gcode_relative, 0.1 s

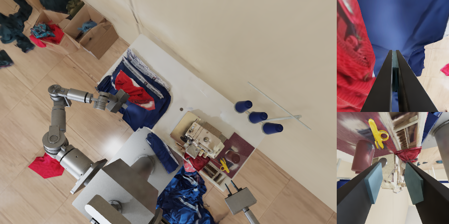R 357 -476 149, 31 70 -65, -92 40 -1, 34. L 325 378 58, 7 -18 -98, -100 0 -7, 0. Camera 369 26 1308, 9 7 -99, 63 -78 0

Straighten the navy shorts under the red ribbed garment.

T1 G91 G1 X0.0 Y0.0 Z0.0 A0.0 B0.0 C0.0 S33.2
T2 G91 G1 X0.5 Y0.5 Z-1.1
